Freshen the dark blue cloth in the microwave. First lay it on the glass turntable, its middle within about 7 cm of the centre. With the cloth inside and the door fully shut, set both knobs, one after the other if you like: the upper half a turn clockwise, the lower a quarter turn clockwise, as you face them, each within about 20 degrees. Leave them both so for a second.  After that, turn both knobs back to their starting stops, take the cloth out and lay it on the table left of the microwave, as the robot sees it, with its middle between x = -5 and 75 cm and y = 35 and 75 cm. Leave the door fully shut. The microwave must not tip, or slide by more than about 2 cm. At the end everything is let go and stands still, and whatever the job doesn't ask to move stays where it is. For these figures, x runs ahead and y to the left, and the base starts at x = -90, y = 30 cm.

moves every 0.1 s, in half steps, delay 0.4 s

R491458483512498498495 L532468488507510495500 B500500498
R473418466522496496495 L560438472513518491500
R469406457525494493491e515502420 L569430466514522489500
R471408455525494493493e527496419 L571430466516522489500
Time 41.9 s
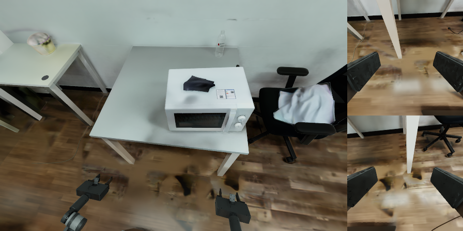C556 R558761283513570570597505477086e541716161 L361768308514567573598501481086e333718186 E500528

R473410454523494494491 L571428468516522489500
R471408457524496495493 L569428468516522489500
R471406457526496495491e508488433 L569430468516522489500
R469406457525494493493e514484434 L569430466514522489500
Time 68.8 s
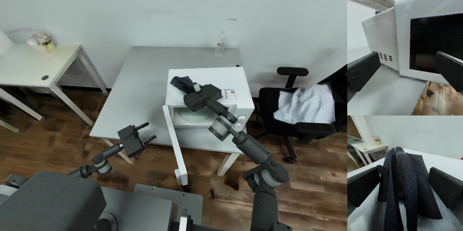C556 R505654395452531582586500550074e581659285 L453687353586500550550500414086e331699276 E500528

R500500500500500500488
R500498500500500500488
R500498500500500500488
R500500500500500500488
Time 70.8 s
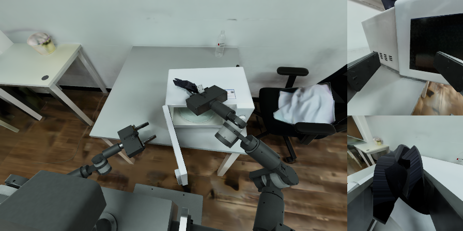C556 R508644383452532582587501550038e587656282 L453687353586500550550500414086e331699276 E500528

hold
R512500451497496517500
R522500403494490536500
R532504389491488540500
R529506387491488540500
R527530396492490538504
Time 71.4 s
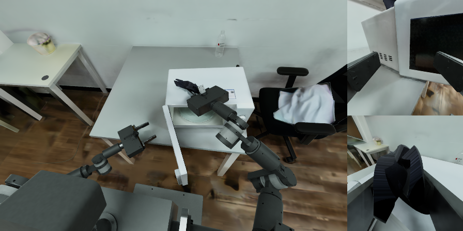C556 R509644381451532581586503551037e588659280 L453687353586500550550500414086e331699276 E500528

R526552404494492536500
R516584438498494525500
R507608468502498514500
R505620485502506500500e501508425
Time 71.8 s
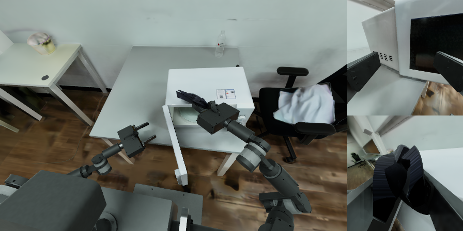C556 R514645358437519575577529557037e597670259 L453687353586500551551500414086e331699276 E500528

R506618489503512491500e487518439
R510610490503522473500
R515602491503532461500
R518584511504534463500
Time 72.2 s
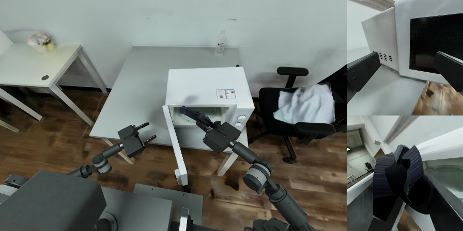C556 R517663347433509573570539559037e599679234 L454687353586500550550500414086e331699276 E500528

R515576526500534465500e395552482
R513554561499528472500e430532539
R510534590498520478500
R506514605498516488500
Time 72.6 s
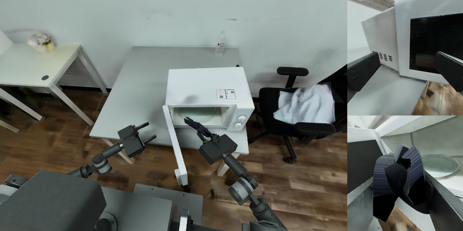C556 R520686346450520584586521546037e585691223 L454687353586500550550500414086e331699276 E500528

R503506607499512494500
R505508607497510494500e494484605
R505508607497510494500e496476604
R501504599499508492500
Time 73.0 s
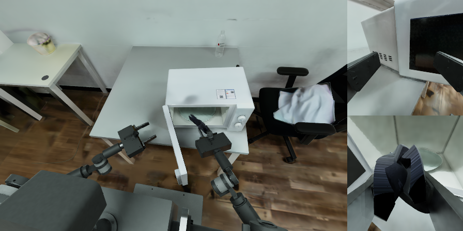C556 R523697360471529591596504528037e569698230 L454687353586500550550500414086e331699276 E500528

R494502590499506496500
R491504575
R491510563
R494516534
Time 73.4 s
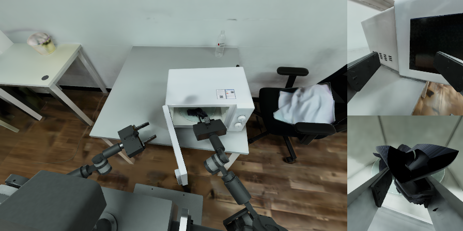C556 R524699382480532593598502521037e564696250 L454687353586500550550500414086e331699276 E500528

R498518511
R500514500500500500540
R500508498500500500540
R500504498498500500529
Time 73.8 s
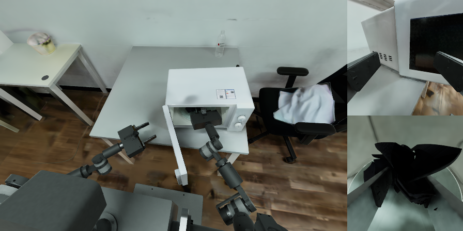C556 R522700397482531593598500519037e559693262 L454687353586500550550500414086e331699276 E500528

R500500500500500500510e509496503
hold
hold
hold
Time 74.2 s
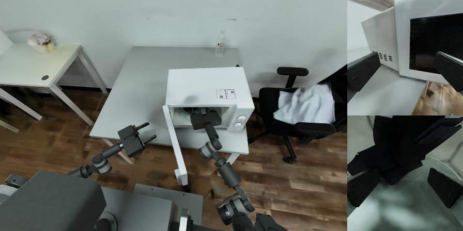C556 R522703397482531593598501519080e558693262 L454687353586500550550500414086e331699276 E500528

hold
hold
hold
hold
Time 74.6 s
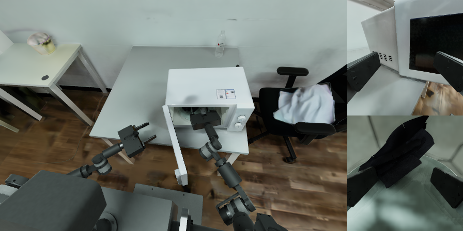C556 R521703397482531593598501519086e558692263 L454687353586500550550500414086e331699276 E500528

hold
hold
R505490471
R512480443
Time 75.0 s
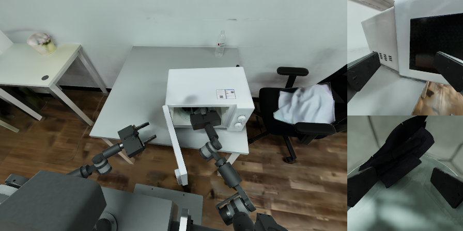C556 R521703397482531593598501519086e559693262 L454687353586500550550500414086e331699276 E500528

R514480429
R515478424
R514476418498502500500
R514474416496504499500
R514472414496504499500
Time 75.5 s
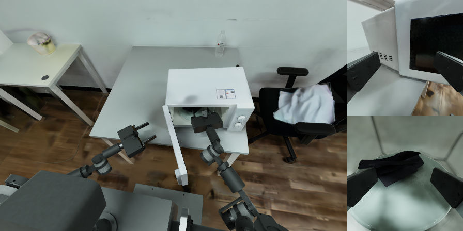C556 R523700390482531593598500519086e561694257 L453687353586500550550500414086e331699276 E500528

R513472412498504500500
R508486450
R504498487
hold
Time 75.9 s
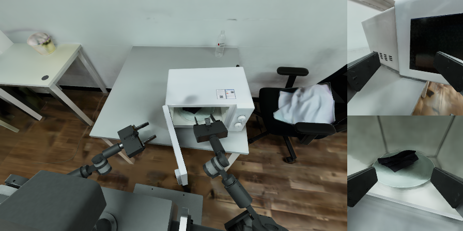C556 R526695373483533593598501517086e566697246 L453687353586500550550500414086e331699276 E500528

hold
hold
hold
R511494459508504501500
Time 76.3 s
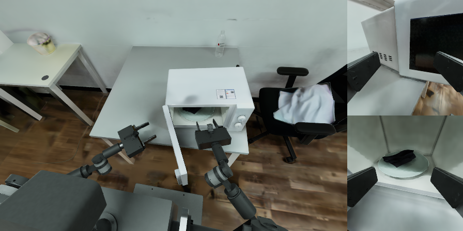C556 R527692364485534593599501516086e567698238 L454687353586500550550500414086e331699276 E500528

R524490417516510501500
R547494411516512501495 L522496474
R564492422514512502495 L544492450498502500500
R584492445513512502488 L553490442
R595492461508512501490 L551490442500502500500
R599490475506512499488 L553490442
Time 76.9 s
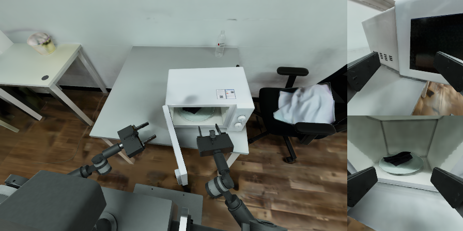C556 R529691356488528595599500513086e566700228 L453687353586500551551500414086e331699276 E500528

R600490481506510499488 L553490442500502500500
R601492484506510501488 L573494463
R599494487504510501489 L595498484
R591502498502506500492 L604494504500496498500
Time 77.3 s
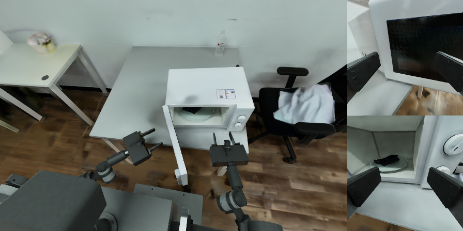C556 R549688343497518598600500503071e567695204 L465686340587500549549500413086e339702272 E500528

R583510508502502500495 L606496514e620498487
R546506506 L587494519
R512500500 L567494521500496500500
L555496527
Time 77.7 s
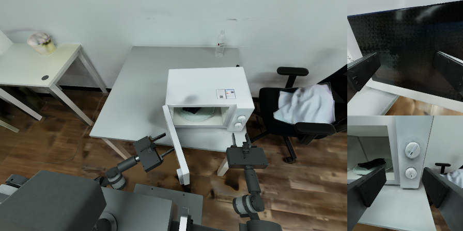C556 R567686340504514599600500496057e571691198 L478685333587500549549500413086e351705270 E500528

L552496532
L545496535500496498500
L540496534
Re511494502 L534498533e529484538
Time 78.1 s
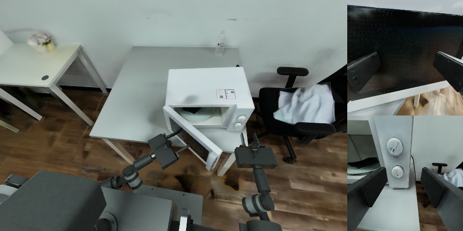C556 R578688341505514599600500495053e576689197 L499685337586500551551500414086e374703268 E500528

Re513494502 L530496533
L521496529504498501500
L516498524
L508498513
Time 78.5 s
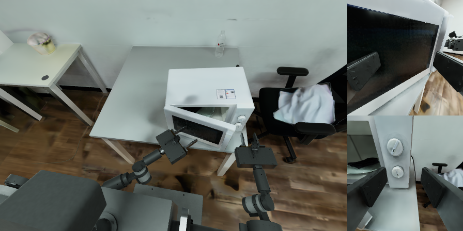C556 R578687341505513599600501495053e576689197 L508685344585500553553498415086e385699270 E500528

L503498504
hold
hold
hold
